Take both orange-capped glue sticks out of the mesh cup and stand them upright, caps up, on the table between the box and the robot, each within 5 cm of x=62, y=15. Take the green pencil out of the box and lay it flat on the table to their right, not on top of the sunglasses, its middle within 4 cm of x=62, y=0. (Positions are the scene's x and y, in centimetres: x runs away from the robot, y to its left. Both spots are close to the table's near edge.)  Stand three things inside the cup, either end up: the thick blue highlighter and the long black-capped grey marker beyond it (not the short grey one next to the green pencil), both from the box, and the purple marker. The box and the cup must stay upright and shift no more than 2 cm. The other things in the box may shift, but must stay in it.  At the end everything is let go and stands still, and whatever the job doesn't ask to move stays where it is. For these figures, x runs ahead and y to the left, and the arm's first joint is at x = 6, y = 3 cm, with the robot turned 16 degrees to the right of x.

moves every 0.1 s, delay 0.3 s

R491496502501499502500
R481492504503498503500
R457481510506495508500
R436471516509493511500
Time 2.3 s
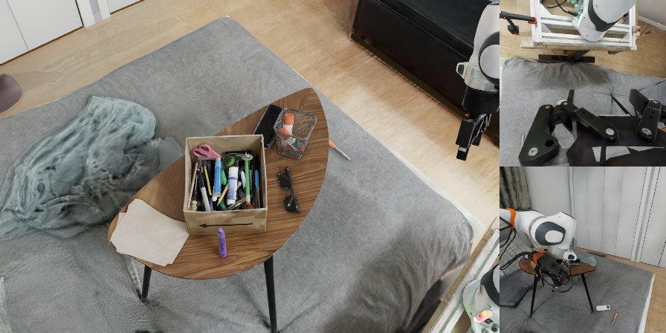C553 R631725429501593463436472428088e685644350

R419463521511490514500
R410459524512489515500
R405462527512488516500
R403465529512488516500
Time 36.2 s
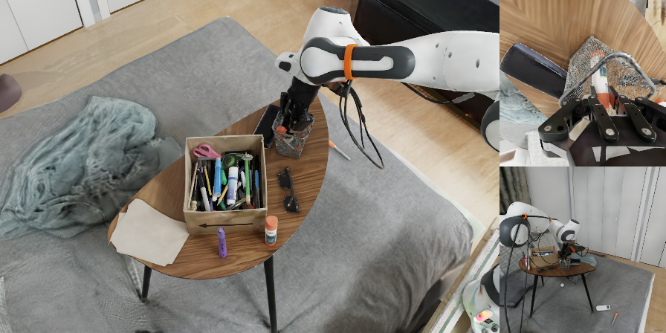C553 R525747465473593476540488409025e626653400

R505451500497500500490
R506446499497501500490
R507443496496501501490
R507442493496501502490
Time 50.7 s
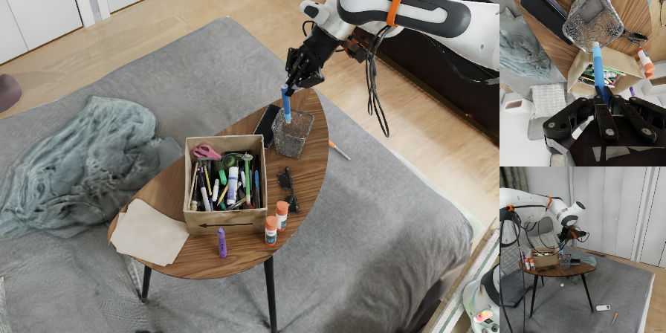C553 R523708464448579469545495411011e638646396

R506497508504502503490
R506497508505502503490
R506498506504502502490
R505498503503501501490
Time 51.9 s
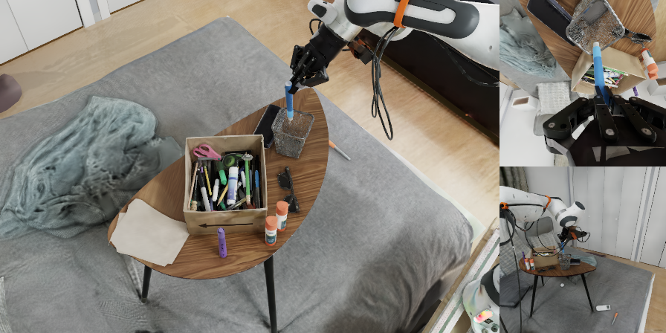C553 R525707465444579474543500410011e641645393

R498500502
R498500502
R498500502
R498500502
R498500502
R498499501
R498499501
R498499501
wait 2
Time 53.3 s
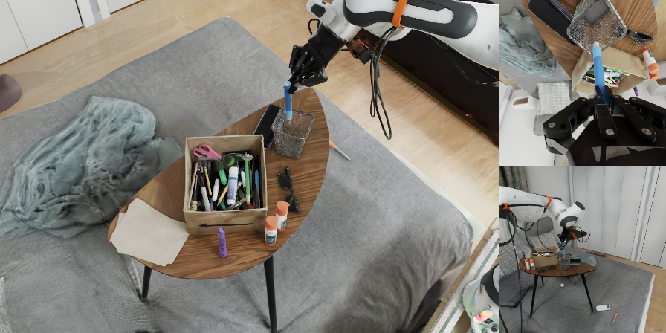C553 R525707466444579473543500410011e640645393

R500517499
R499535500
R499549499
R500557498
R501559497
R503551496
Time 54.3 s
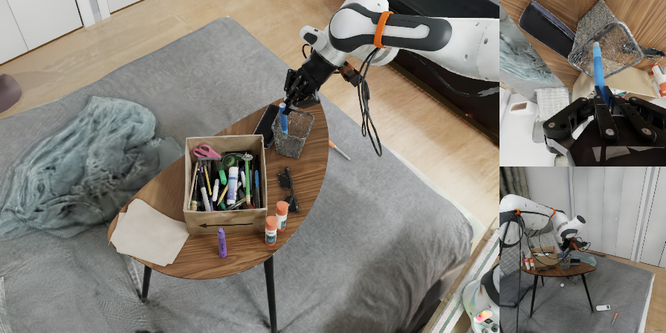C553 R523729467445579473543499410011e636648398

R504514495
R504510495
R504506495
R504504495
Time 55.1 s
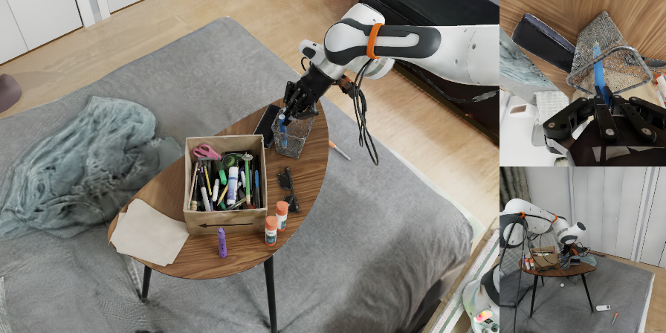C553 R523737467445579473543499410011e635649400

R503500495
R504499496
R504499496
R503499498
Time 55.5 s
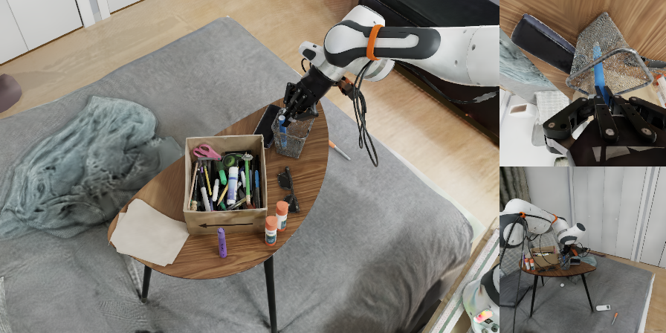C553 R523738467444579473543500410011e635649399

R502499500
hold
hold
hold
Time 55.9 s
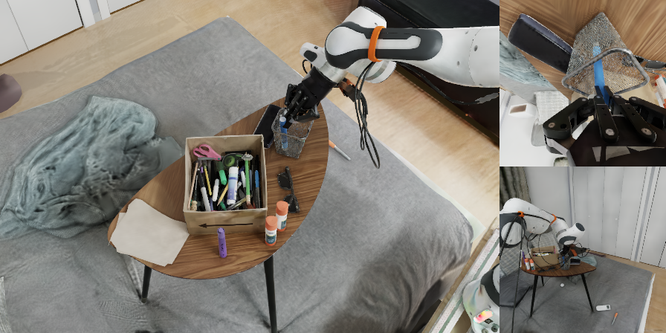C553 R524738466445579473543500410011e635649398

R499499501500500500515
R499500500500500500515
R499500500500500500514
R499500500500500500506
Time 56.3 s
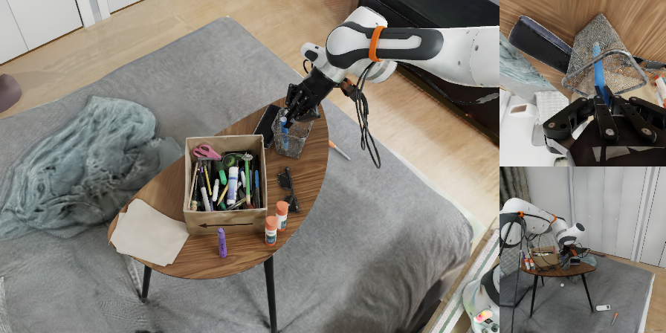C553 R524738466444579473543500410011e636648398

hold
hold
hold
R503492503
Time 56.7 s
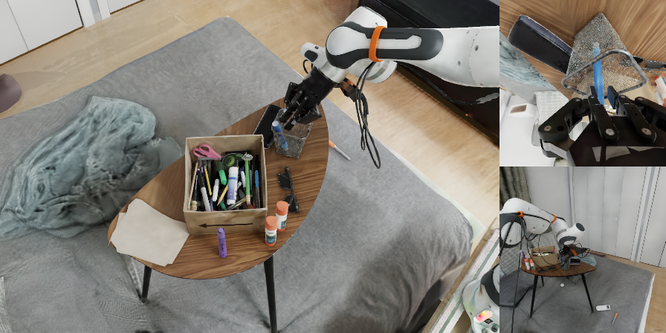C553 R524738466444579473543500410025e636648398

R507485505
R512472507
R516462506500499499500
R507464494503492496500
R496471482507487494500
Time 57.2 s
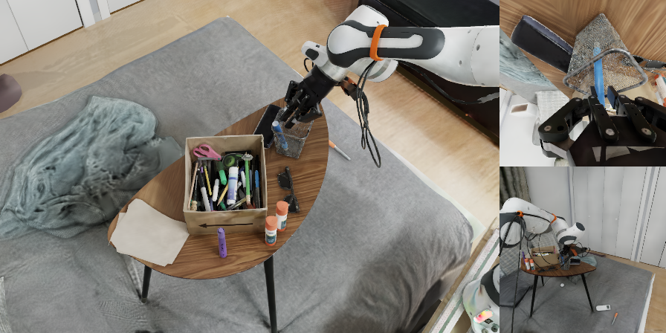C553 R525737467444579474542501409025e636648398

R477482463514478490500
R461490448519472487500
R450495438523466485500
R446496435525464485500
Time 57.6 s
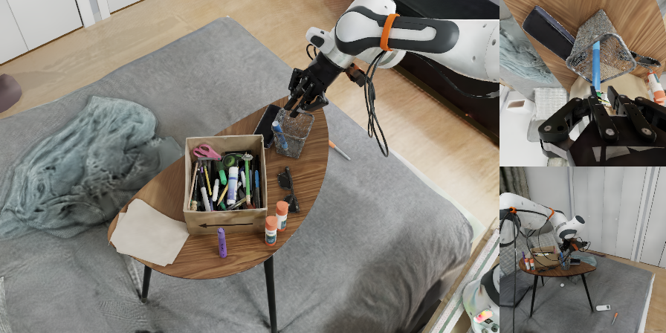C553 R526727465447581475549506413025e638646394

R445499439525464485500
R445502444525465485500
R444506447526465484500
R442509449526465484500
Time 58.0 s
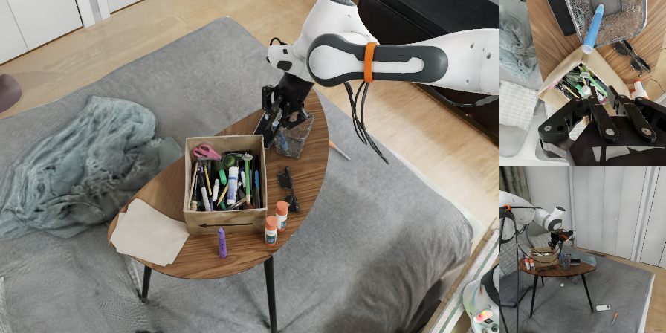C553 R512724445465592482577517439025e633646389

R440511450527465484500
R439512450527465485500
R442516456525467486500
R445519462523470487500
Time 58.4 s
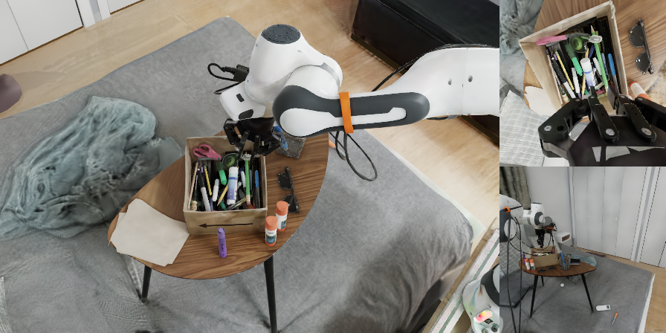C553 R497724423482598500596517479025e622650385

R458529484516480490500
R470538502511488493500
R482538517506495495500
R488535524504499497500
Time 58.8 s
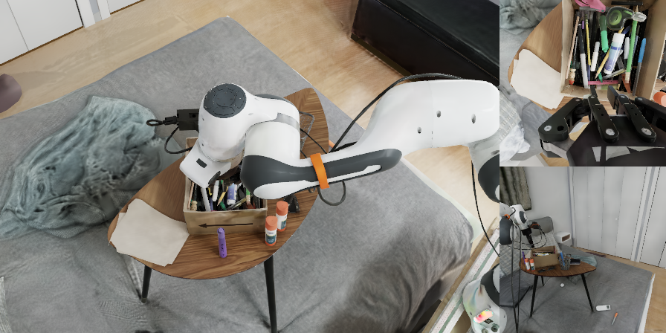C553 R482728405490597520598506517025e608658381

R490525521503500499500
R490518516
R491510511
R492505509
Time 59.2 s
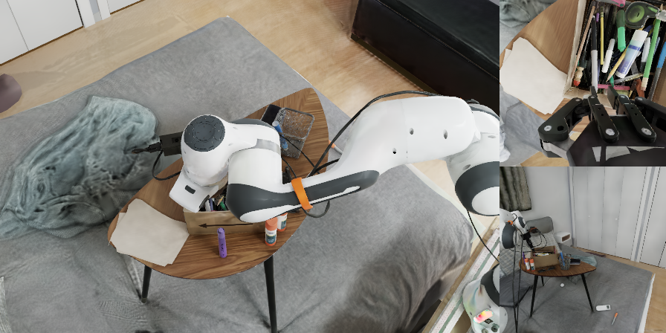C553 R478739406494597525597500525025e601665380

R493502508
R493502508
R493503506
R494503504
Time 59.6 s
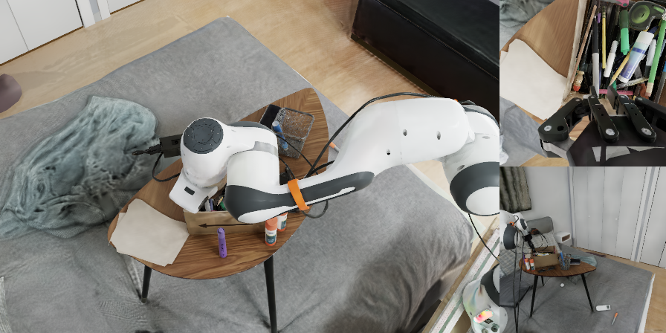C553 R477742407494597525597500525025e600666381

R496502501
R498501500
hold
hold
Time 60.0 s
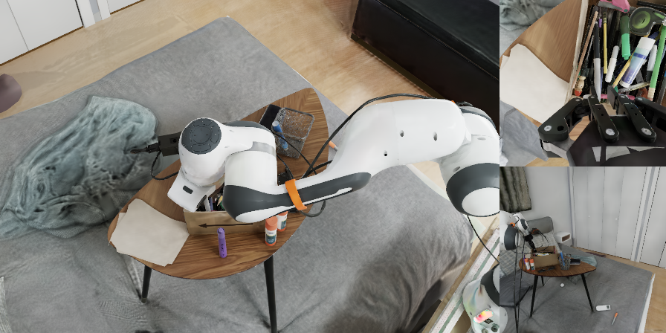C553 R476743409494596527597500525025e599667381

R501498500
R502499500
R502500500
R502500500
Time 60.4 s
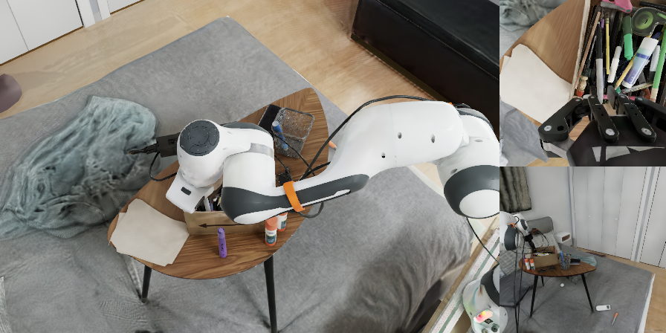C553 R475743409493596527597500525025e598668381

R502500500
R502500499
R502500499
R502500499
R502500499
R502500499
R502500499
R502500499
R502500499
R502500500
R502500500
R502504501
R501509502
R501513503
R500517504
R498517505
R496517506
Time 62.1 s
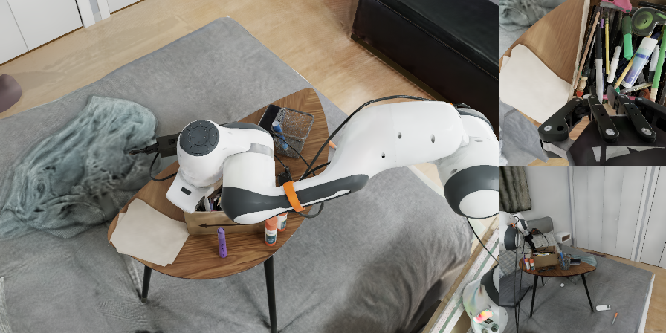C553 R475743409494596527597499525025e598668381

R495512505
R494508504
R494505503500500503500
R495504502
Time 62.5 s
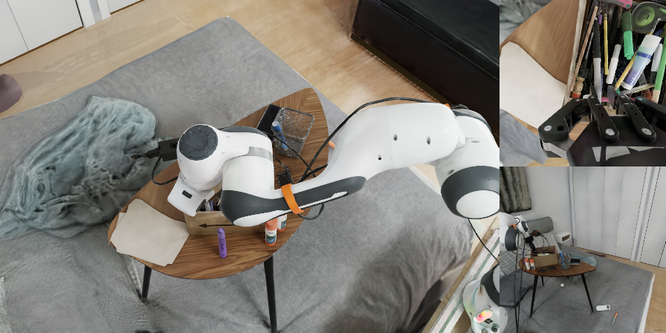C553 R476748410496596527597497524025e598669381

R494504502
R494504502
R496504502
R497503502
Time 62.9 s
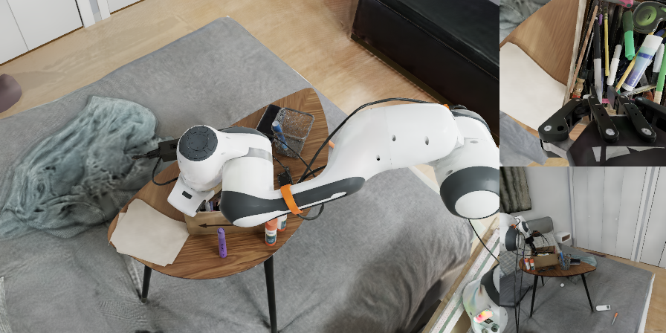C553 R476748410496596527597497524025e597670381

R499501502
hold
hold
hold
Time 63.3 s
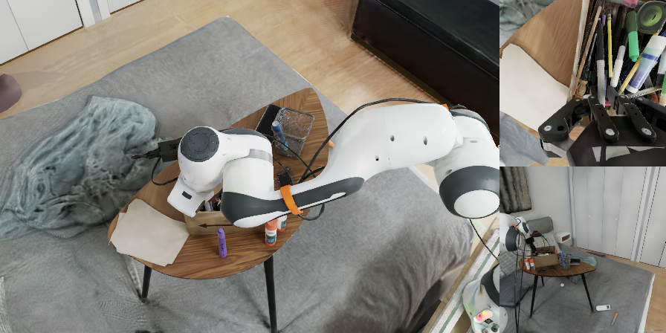C553 R475749411494596527597499524025e597670382

hold
R501500500500500500475
R501500500500500500475
R501500499500500500478
R500500498500500500487
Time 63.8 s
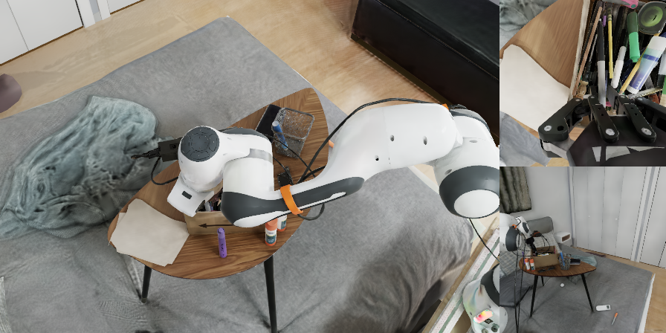C553 R475749411494596527597500524024e597670382

R500500497500500500493
R500500497500500500493
R500493497500500500493
R500485498
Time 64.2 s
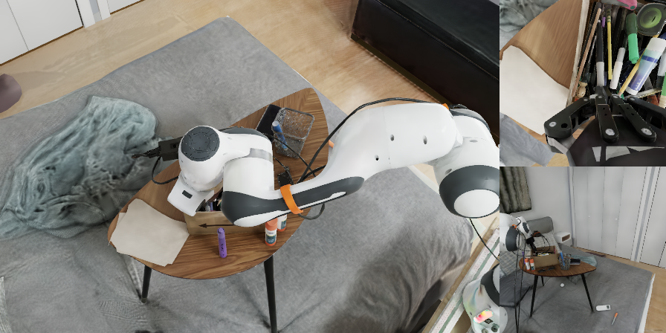C553 R475749411494596527597500524007e597670382

R500470498
R500455498
R506438503496503502493
R514429509493507504493
R530431521484516508493
R544436531478524512493
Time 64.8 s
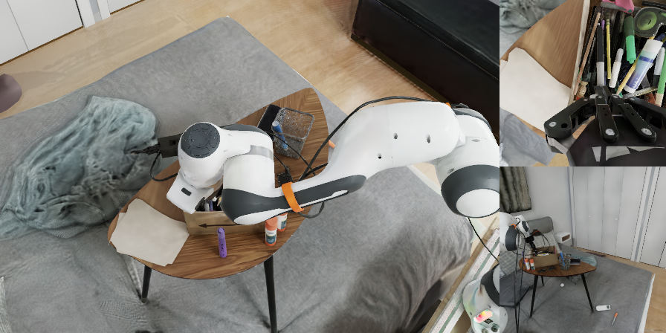C553 R474744411492596528597501523007e599668382

R555441537473530514493
R560445538472532516493
R560450536472533517493
R558455533472533518493
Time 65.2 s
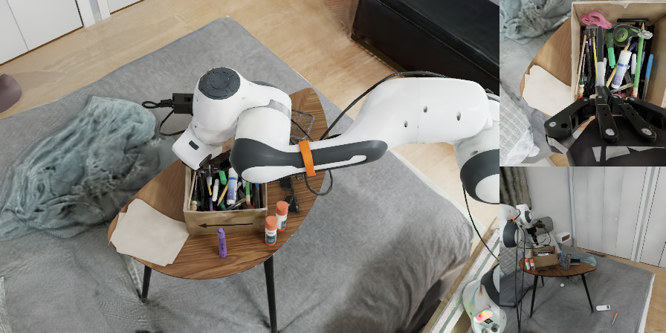C553 R479724418485598516599514506007e607660384

R554463532472534519493
R551468533473534519493
R547477536473534519493
R544482538473534519493
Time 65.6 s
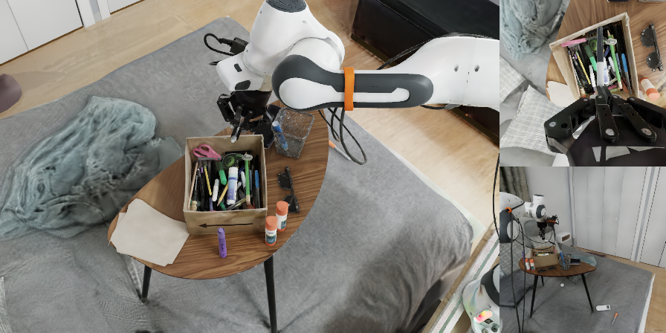C553 R495708433469595494590527466007e625649388

R539490540473534519493
R535495542473534519493
R532501543473533520493
R529504545473533520493
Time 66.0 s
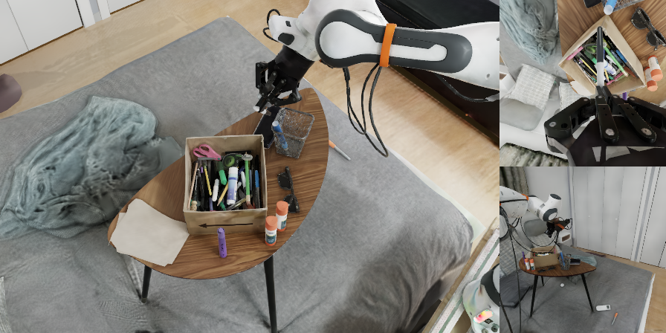C553 R508701446447583484565528430007e638643385

R526505543475531519493
R523504541478529518493
R517499531483522515493
R513495523488517512493
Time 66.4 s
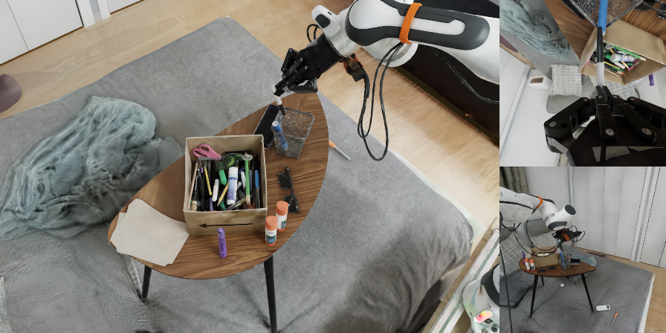C553 R518703462427566485530512406007e644641384

R507491514493511509493
R504488509495507508493
R501487504498504506493
R499487502500502505493
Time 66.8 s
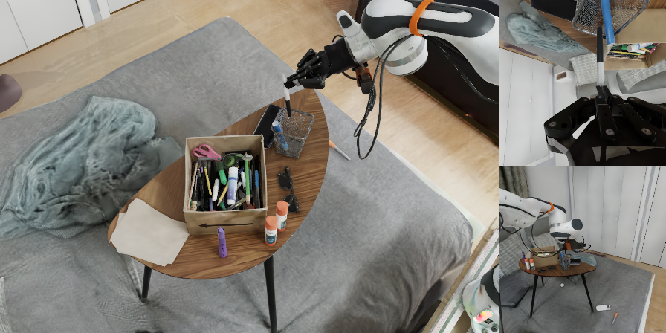C553 R524708472416554493505495400007e646641385

R499487501501500504493
R498486500501499504493
R498486500501499504493
R498486500501499504493
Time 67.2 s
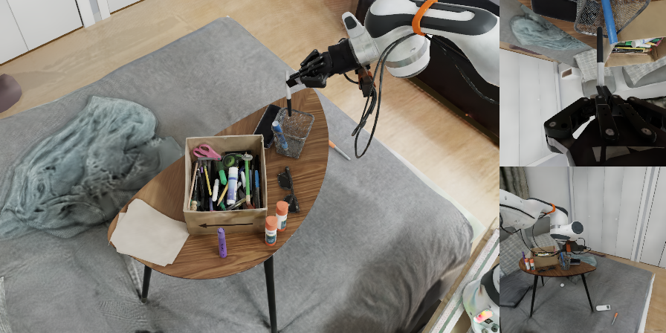C553 R525708474415552496500491400007e647641385

R498488500502499503493
R498491499502498502493
R498495499
R497499498
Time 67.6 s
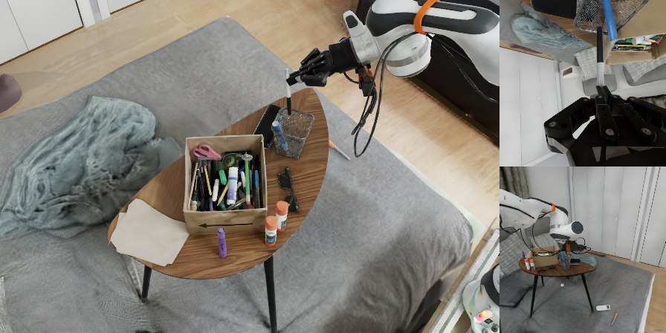C553 R525706474414550496499491400007e647641384

R498500499
R498501500
hold
R498501501
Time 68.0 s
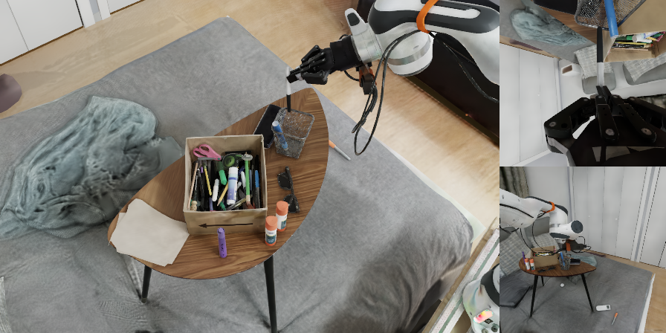C553 R525704474413549497500493400007e647641384

R498501501
R498501502
R498501502
R498501502
